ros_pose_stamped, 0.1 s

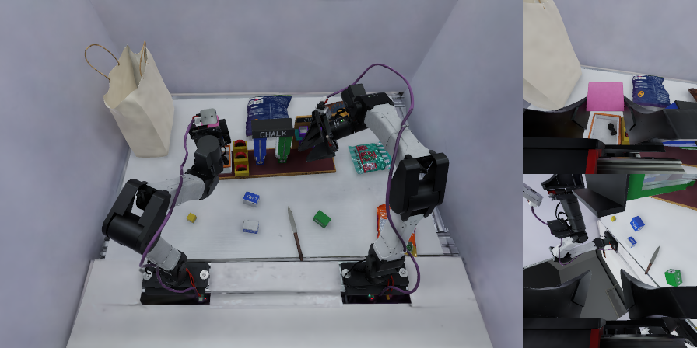R 303 -90 249, -9 88 -46, 1 -46 -89, 59. L 435 202 207, 99 15 -3, 16 -99 6, 57. Camera -171 40 954, 49 0 -87, -1 -100 0
right_pose: {position: {x: 0.3027, y: -0.0904, z: 0.2493}, orientation: {x: -0.855, y: -0.029, z: 0.036, w: 0.517}}
right_gripper: {position: 0.0586}
left_pose: {position: {x: 0.4349, y: 0.2022, z: 0.2072}, orientation: {x: -0.712, y: -0.078, z: -0.697, w: 0.032}}
left_gripper: {position: 0.0566}

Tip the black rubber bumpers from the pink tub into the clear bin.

right_pose: {position: {x: 0.3027, y: -0.0903, z: 0.2492}, orientation: {x: -0.855, y: -0.030, z: 0.035, w: 0.517}}
right_gripper: {position: 0.0585}
left_pose: {position: {x: 0.4222, y: 0.2079, z: 0.2132}, orientation: {x: -0.650, y: -0.091, z: -0.751, w: 0.077}}
left_gripper: {position: 0.0435}
